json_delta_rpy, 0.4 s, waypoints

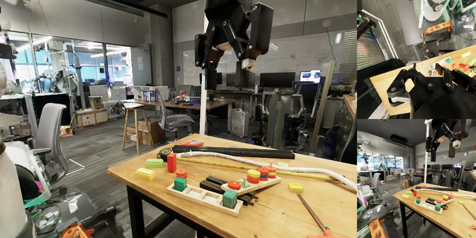R 325 -121 326, -15 -8 -99, 16 98 -10, 61. Camera 68 -311 343, 63 75 -21, 76 -65 -2

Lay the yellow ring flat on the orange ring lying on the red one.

{"arm": {"position": {"x": 148.1, "y": 43.9, "z": -99.3}, "rotation": {"roll": 2.8, "pitch": -0.9, "yaw": -0.1}, "grip": 0.72}}
